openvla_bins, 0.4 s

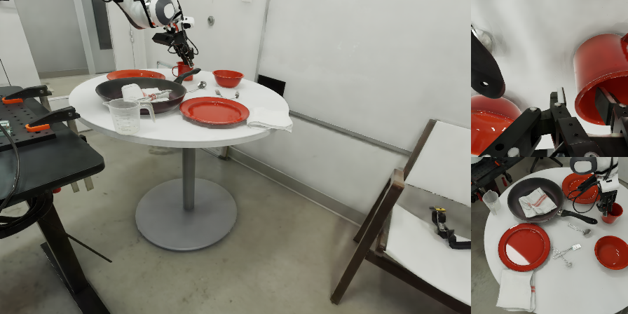R -235 -466 1175, 18 64 75, -72 -43 54, 37. Camera 340, 11 -84 -53

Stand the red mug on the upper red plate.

130 134 135 129 128 128 107
